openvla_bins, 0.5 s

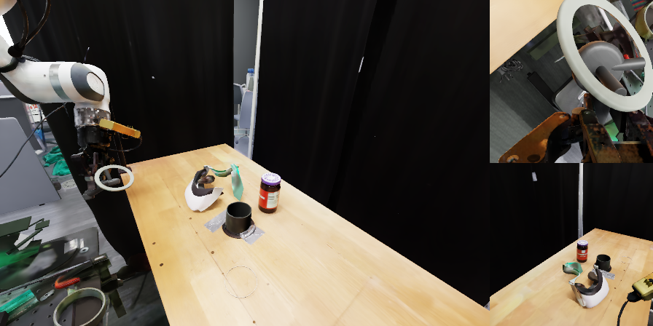R -436 66 589, 9 99 -5, -4 -5 -100, 23. Camera 480, 4 -89 -46

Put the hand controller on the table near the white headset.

173 133 160 100 164 145 0
